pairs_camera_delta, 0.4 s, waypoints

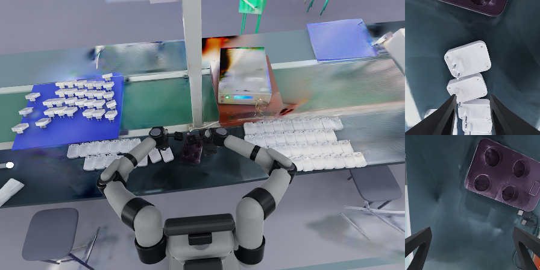R 13 63 1246, -21 50 84, -20 -86 46, 89. L -208 61 1300, 1 52 86, 10 85 -51, 37. Camera 1255, -2 -54 -84

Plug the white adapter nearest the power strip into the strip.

R: position x=-23 y=-19 z=+12 rotation rx=+0.3 ry=-2.1 rz=-0.1 grip=-1 | L: position x=+6 y=+2 z=+32 rotation rx=-1.1 ry=+0.8 rz=+0.6 grip=+1
